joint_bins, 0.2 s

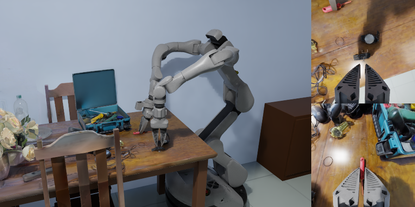R joints 44 -6 -125 -80 163 -5 -52, 574 35 20, 34 -1 -94, -3 -100 0, 15. L joints -57 46 138 -79 -22 0 -59, 546 321 63, 0 -1 -100, -93 36 0, 18. Camera 1073 1679 850, -33 -88 -34, -94 35 0

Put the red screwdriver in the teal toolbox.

143 121 134 114 136 125 119 9 128 128 128 128 128 128 128 41
